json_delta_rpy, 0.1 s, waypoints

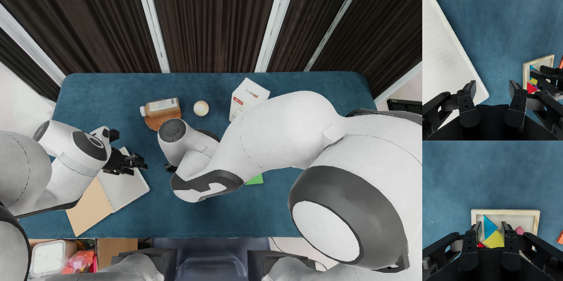R 364 109 32, 0 0 -100, 36 -93 0, 33. L 342 276 75, -1 -44 -90, 21 -88 43, 54. Camera 123 11 856, 40 0 -92, 2 -100 0

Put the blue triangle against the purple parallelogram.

{"right": {"position": {"x": 2.9, "y": 1.0, "z": -1.4}, "rotation": {"roll": -0.1, "pitch": 0.0, "yaw": 0.0}}, "left": {"position": {"x": -0.7, "y": 0.4, "z": -0.1}, "rotation": {"roll": -0.4, "pitch": -0.1, "yaw": 0.1}, "grip": 0.64}}
